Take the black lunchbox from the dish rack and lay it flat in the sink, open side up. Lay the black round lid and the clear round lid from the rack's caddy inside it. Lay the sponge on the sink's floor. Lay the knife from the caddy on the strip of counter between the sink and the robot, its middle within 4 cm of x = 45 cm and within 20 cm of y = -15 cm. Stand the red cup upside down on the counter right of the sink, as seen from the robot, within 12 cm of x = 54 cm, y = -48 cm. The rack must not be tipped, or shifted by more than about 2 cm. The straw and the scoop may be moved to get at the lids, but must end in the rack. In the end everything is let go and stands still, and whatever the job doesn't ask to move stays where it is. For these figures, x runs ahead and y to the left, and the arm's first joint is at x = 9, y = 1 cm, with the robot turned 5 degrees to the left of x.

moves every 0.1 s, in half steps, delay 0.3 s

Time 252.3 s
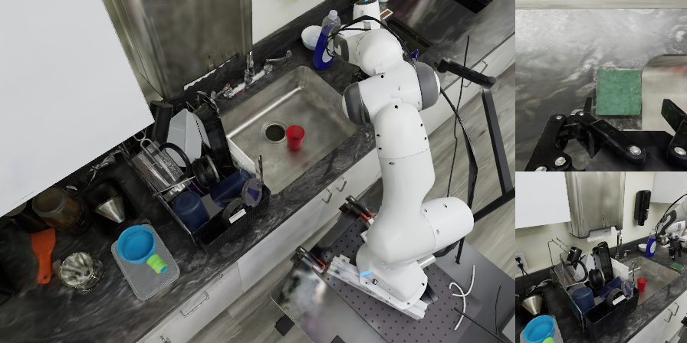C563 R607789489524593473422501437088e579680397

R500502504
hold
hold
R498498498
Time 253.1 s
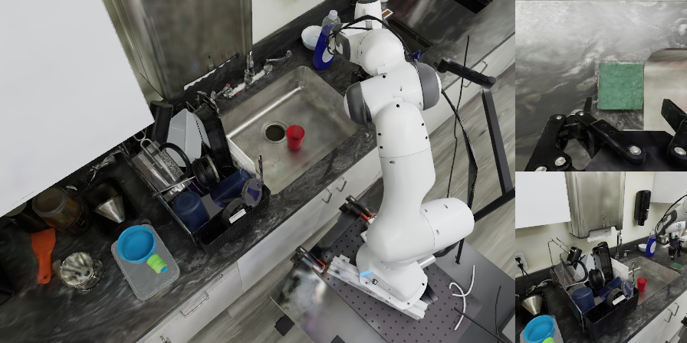C563 R606790491521594474422500437088e580681398

R500498496
R500498496
R504516492
R510534486498498500500
R514548482498496500500
R516556482
R514546490
R512540494
R510532496506498500500
R508528496506498502500
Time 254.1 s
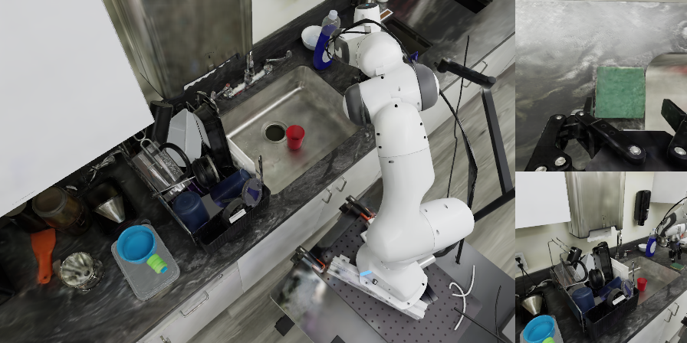C563 R607795489522593471423499436088e580683399

R506524496506498502500
R506524496
R506524498
R506526496
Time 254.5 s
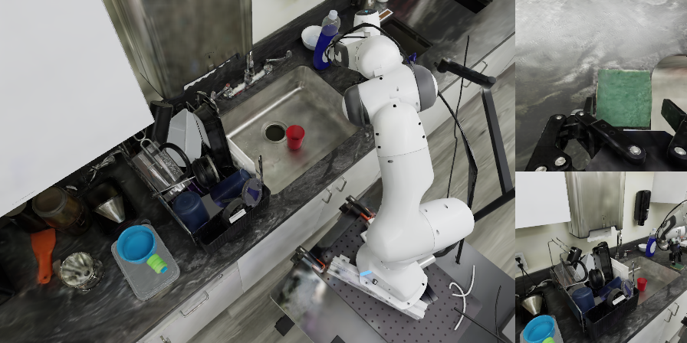C563 R609800488523593472423499436088e580684399

R506524498
R504520498
R502514500
R502510502
